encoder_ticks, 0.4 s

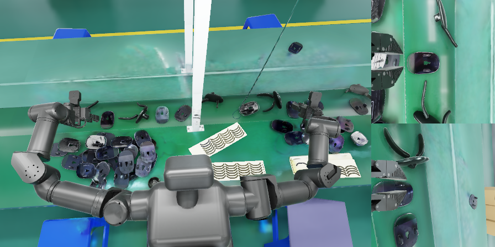R joints -17 -66 0 -66 -55 41 16, 561 -691 110, 74 -11 -66, -15 -99 -1, 23. L joints 62 106 70 -78 109 72 15, 507 493 165, 33 0 -95, 0 -100 0, 25. Camera -106 6 1226, 46 -2 -89, -6 -100 -1
1856,1295,2047,1292,1427,2517,2230,23,2757,3258,2843,1161,3292,2870,2214,25

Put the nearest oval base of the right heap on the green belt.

1883,1300,2001,1268,1444,2540,2231,24,2757,3258,2843,1161,3292,2870,2214,26
